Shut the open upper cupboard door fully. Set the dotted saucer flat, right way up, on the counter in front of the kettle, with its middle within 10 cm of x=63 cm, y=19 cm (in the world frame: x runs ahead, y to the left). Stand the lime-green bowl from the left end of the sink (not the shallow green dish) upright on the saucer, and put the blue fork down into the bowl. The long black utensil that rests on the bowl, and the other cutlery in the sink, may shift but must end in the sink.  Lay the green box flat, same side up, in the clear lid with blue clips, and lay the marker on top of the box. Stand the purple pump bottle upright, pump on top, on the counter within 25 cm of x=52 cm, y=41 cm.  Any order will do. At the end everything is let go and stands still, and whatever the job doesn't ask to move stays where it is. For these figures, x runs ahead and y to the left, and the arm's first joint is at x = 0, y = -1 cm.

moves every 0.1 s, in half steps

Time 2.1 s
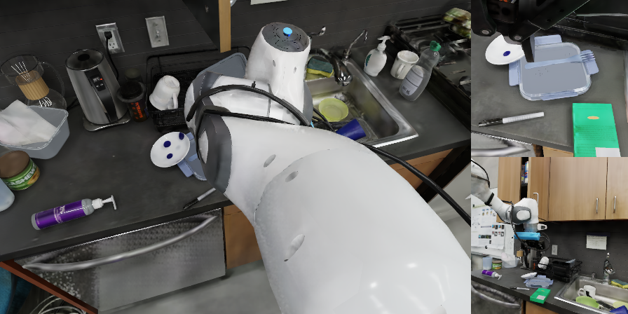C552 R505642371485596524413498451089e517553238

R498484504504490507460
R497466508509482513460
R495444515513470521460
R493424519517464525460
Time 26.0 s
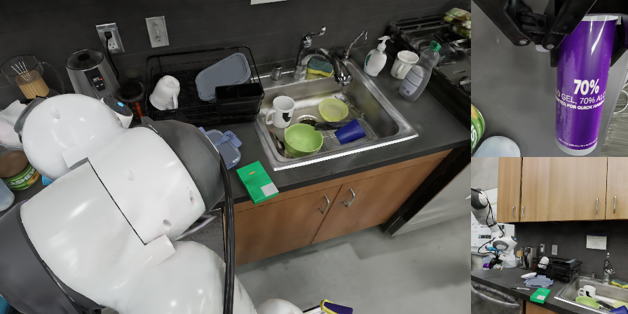C552 R383682354440577477457494590047e474566285

R464478559538478471490
R463482560538478471490
R464484562538478471490
R467486562540478470490
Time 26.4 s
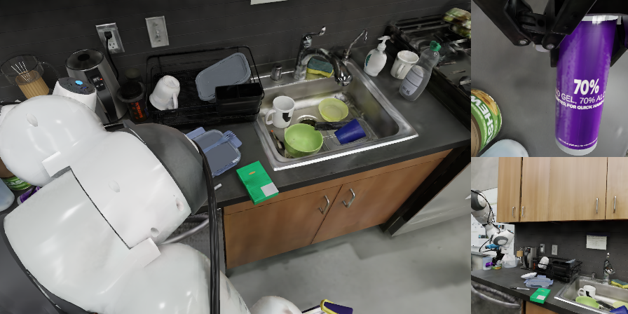C552 R379678362455588486444484581047e470567284

R468488563541478471490
R467488562541478471490
R467488559541478471490
R467486556541478471490
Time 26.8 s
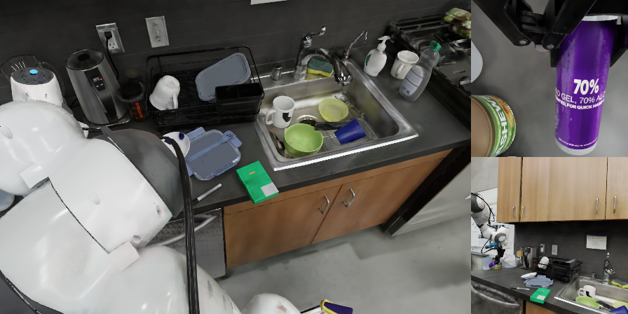C552 R376675370470595500431478569047e465570283

R467486554541476471490
R467486554540476472490
R468488551541476474490
R469490549543476473490
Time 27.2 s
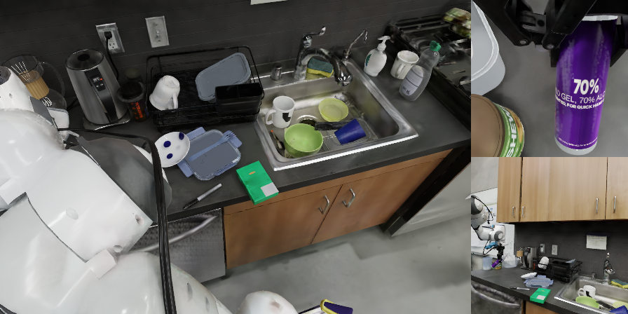C552 R373673377484597516419477555047e459573282

R471492545543474473490
R472492541543474473490
R474494537543474473490
R474494534543474473490
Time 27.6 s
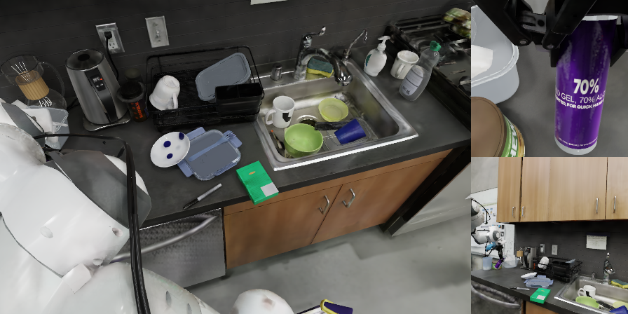C552 R371673382495594534410481539047e454576279

R476496530543474473490
R474496528543472473490
R474496528543472473490
R476496527543472473490
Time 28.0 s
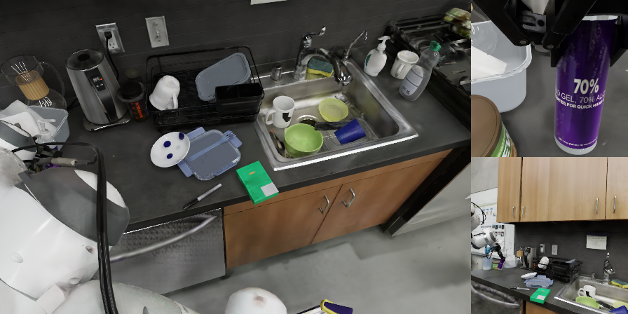C552 R369672386503585553403489523047e449579275

R476498527541472474490
R477502526541472474490
R481514517531478480490
R485522511519484488490
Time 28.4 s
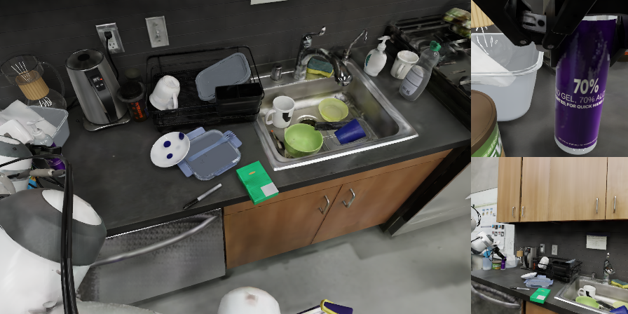C552 R367673390506574567401498511047e443584271

R488526505512490495490
R491520505507492496490
R491512502504494499490
R492510500503494500490
